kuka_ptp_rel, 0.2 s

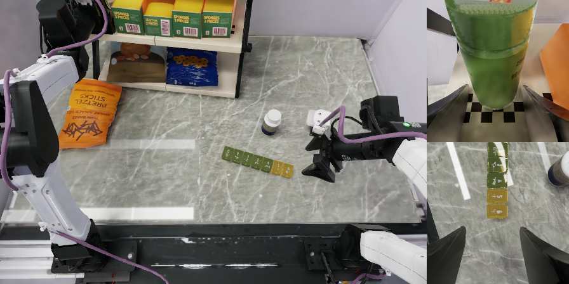R joints -3 68 43 -50 -47 -67, 216 -216 127, 22 73 -65, 96 -30 -1, 68. L joints 4 115 83 30 12 1, 612 329 246, 99 -13 -4, -13 -99 0, 66. Camera -52 32 755, 45 -2 -89, -1 -100 2

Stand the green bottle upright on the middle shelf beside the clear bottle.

R: GRIP(67.7)
L: PTP_REL {A1 0.77, A2 -5.27, A3 -6.72, A4 1.63, A5 0.76, A6 -0.03}
L: GRIP(66.3)
